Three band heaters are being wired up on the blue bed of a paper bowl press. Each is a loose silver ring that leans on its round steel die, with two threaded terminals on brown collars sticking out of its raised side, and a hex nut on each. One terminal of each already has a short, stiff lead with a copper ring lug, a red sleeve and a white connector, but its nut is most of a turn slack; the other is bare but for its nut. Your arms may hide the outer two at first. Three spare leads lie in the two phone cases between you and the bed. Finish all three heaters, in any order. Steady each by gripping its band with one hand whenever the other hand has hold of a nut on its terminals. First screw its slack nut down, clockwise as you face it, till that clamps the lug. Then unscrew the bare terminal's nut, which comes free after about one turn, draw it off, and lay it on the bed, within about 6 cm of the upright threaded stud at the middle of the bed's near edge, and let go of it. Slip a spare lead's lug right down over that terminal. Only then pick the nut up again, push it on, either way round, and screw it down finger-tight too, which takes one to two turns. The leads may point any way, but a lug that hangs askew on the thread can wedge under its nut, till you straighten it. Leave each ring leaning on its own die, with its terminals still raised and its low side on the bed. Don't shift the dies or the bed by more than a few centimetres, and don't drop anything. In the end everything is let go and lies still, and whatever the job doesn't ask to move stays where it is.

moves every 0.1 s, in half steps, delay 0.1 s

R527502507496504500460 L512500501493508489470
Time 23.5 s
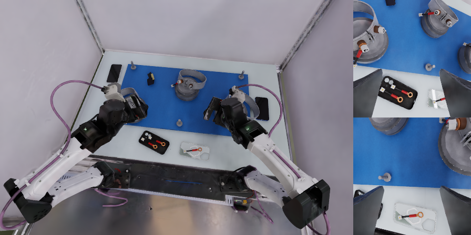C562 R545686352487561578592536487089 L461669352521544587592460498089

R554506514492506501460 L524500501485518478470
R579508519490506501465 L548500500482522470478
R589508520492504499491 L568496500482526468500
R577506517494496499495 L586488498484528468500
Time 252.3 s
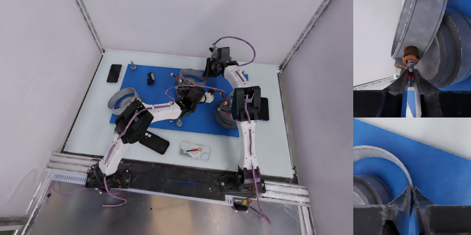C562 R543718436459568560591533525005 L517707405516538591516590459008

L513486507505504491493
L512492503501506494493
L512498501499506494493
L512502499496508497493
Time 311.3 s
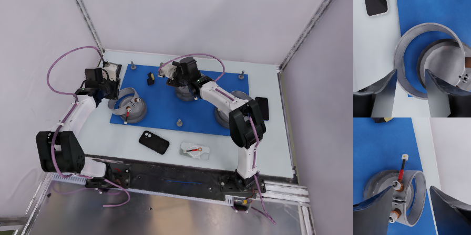C562 R502684407450550571529433568058 L423693388509569572597509479042

R470468447528486466500 L465566490476486465500
R463470446530484466500 L469564492476484465500
R464468448532486466500 L473558493477482462500
R470472451530488468500 L481552494480484466500
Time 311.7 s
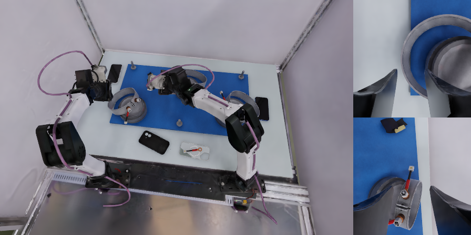C562 R491684398450548572511421560058 L413703388509575566600494493042

R470476449530488466500 L482548498480480466500
R463478446532486464500 L486540502482478464500
R472478453530488466500 L493530505484480468500
R468484449532488466500 L497526504484476466500
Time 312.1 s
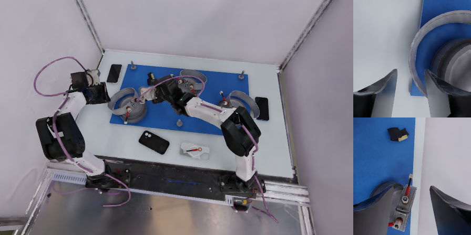C562 R482685391449545573498414552058 L408709388510578562599484505042

R466490450532488464500 L504522503484474466500
R470496455528490466500 L508518503484476468500
R466506456530490462500 L517524504487486473500
R462520454529488460500 L523530503489494479500
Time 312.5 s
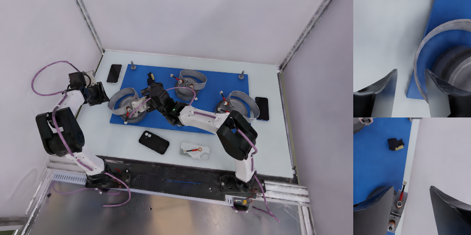C562 R474682383447540575486409538058 L407712388510581559595476518042

R471532461525492459500 L527530503494500485500
R467548458525490453500 L527530505496502486500
R465554458524490451500 L527532505499502488500
R474546465521492455500 L527534503497502488500
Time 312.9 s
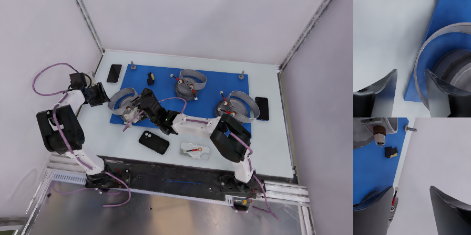C562 R465685376447537576472407525058 L407714389510581558594474520042

R469548461522490451500 L528536499495504489500
R465546460526488449500 L528534499495504489500
R475534473523492457500 L524528499495504491500
R468536472525490455500 L524526497495504491500
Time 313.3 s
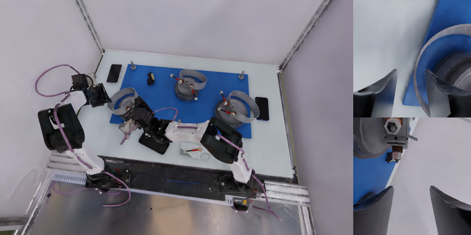C562 R458693369448539576455412514058 L408717389510581558594473521042

R467528474527488454500 L522522495495504491500
R472514481524490461500 L522520495495504491500
R474514487526490461500 L519520494495504491500
R476512487524490461500 L519520494495504491500
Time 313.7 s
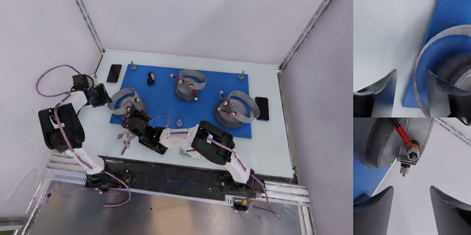C562 R453698365448540576442419503058 L408717390511580559594473520042

R476510489524490463500 L519518494495504491500
R485510492518492468500 L515512494495504493500
R487510493515496472500 L510502499
R490508499512498478500 L504498500
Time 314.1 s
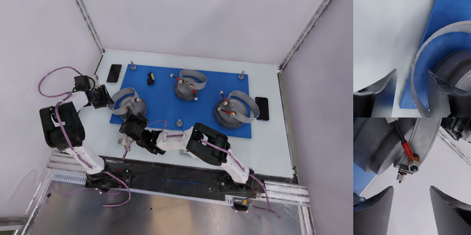C562 R449700363448539576434425494058 L411720389514581556593470520042

R488508501512498480500
R488512499510498481500
R490514499510498481500
R488512497508500481500
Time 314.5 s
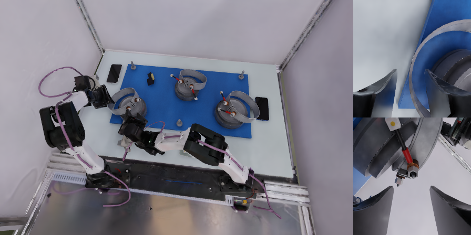C562 R447702362448538577432427491058 L411720389515581556593469519042

R492510499508500483500
R496504500506500483500 L498496502
R502504500506500483500 L498496504
R504502502504502485500 L497494504
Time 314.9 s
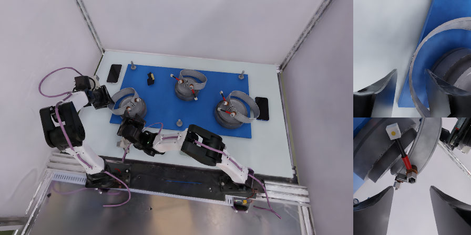C562 R445702362448538577431428489058 L411720388515582555593469520042

R504502502504502485500 L497496504
R504502502504502485500 L498496504
R504504502502502486500
R504510500501500488500
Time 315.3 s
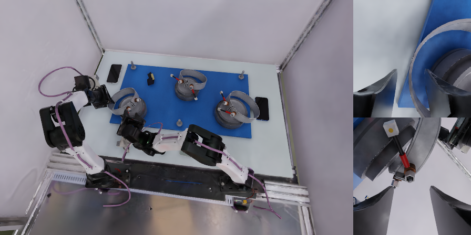C562 R445701362450537578430430488058 L411719389515582556593469519042

R504514500499500490500
R504514500499500494500
R502508500
hold
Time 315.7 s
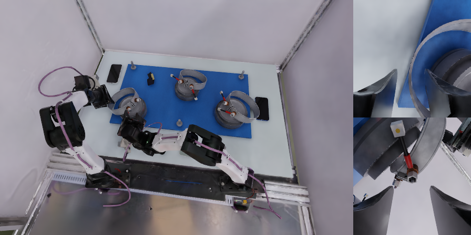C562 R446703362451540578426433488058 L411719389515581556593469519042

hold
hold
hold
R497496510 L494502499500498502460
R496498519500502500500 L492502499500498502460
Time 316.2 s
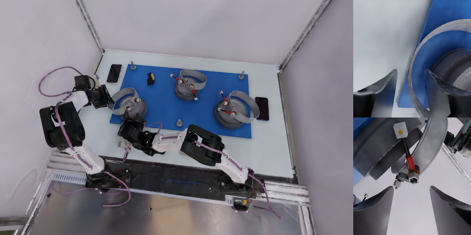C562 R446703362452540578426433488058 L411719389515581556593469519029

R495498523 L490502499500498502472
R492500521 L492500499
R497504523 L494500499
R499506526 L494500499
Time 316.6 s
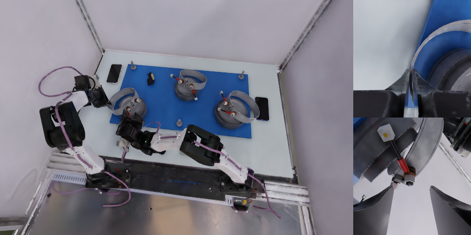C562 R444702363451539578427433488058 L411720389515582556593470519005

R501506524 L496500498
R501508526 L496500498
R497508523 L496500498
R496508519 L496500498
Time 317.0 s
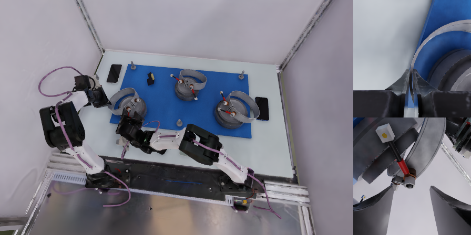C562 R443703366452539579426433488058 L411720389515582556593470519005

R498508516
R501506512
R501504512
R501504512
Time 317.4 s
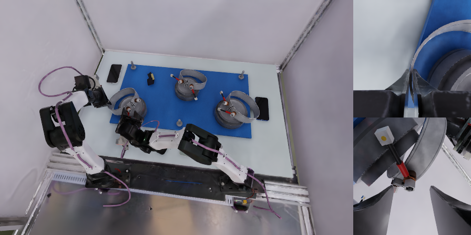C562 R443703366452539579426433488058 L411720389515582556593470519005

R501504512
R501504512
R499502506
hold
R496502497
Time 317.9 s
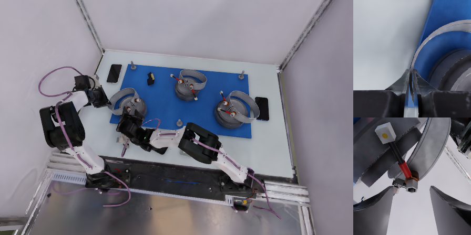C562 R444703368452540578426433489058 L411719389515582556593470519005

R498502496
hold
hold
hold
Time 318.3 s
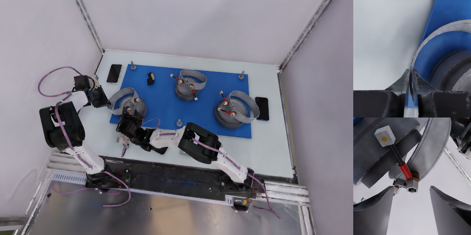C562 R443704368452540578426433489058 L410719389514581556593470520005

hold
R495500493495502509460
R493500489490506515460
R493500489490506515460
R495500495491506513480
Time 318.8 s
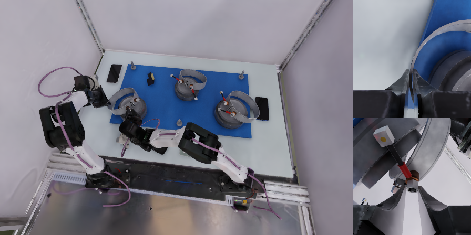C562 R443703368452540578428431491016 L410720389514581556593470520005

R497500494495502509485
R497500494497502506485
R498500496490508517485
R496500497481514530490
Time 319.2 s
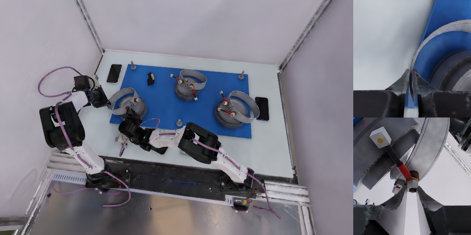C562 R443703368452540578430429493016 L410720389514581556593470520005

R496500497469522548490
R496498497463528559490
R496498497458532568490
R496498497454534574490
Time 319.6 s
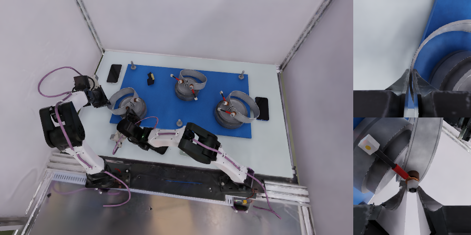C562 R443703368452541578447416512016 L410720389514581556593470520005

R496496497455536576490
R495496495453536578490
R496496497453538578490
R496496497453538578490
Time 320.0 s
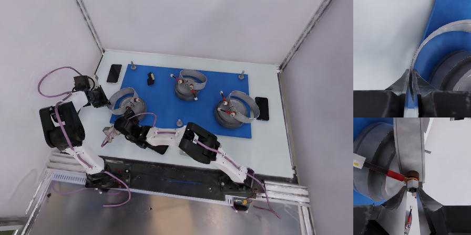C562 R443703368452541578486409539016 L410720389514581556593470520005

R496496497451538578490
R496494497451536578490
R496494497451536580490
R495492495451536580490
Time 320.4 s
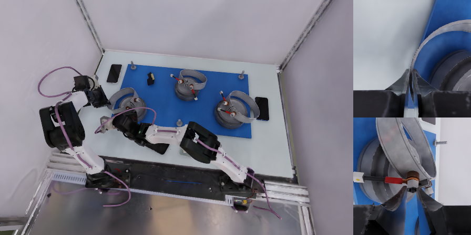C562 R443703368453540579525420555016 L410720389514581557593470520005

R495492493451534580490
R495490493449532581490
R495490493447532581490
R497488492447532581490
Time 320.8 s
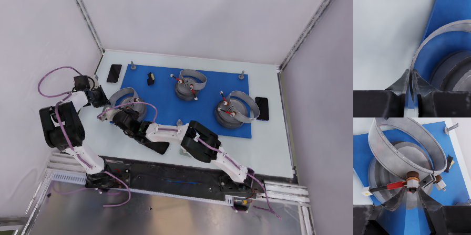C562 R443703369455539580559446560016 L410719389514581557593470520005

R497488492447530583490
R497488492447530583490
R497488492447530583490 L502502498
R497488492447530583490 L502502498
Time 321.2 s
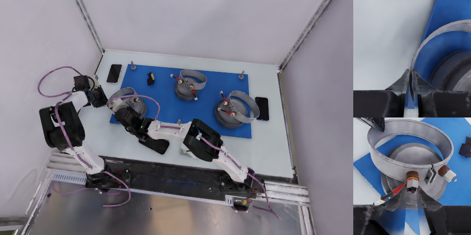C562 R443703369455539580580478556016 L410719389514581557593470520005

R497488492447530583490 L502502498
R499488492450530585490 L502502498
R499488492450530585490 L502502498
R499488494450532585490
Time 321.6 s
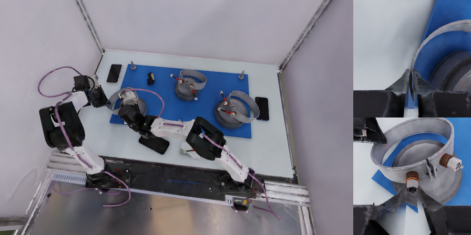C562 R443703369455540579589519541016 L410719389514581557593470520005

R499486494449532583490
R499486494451532582490
R501488494451532582490
R501488494451532582490
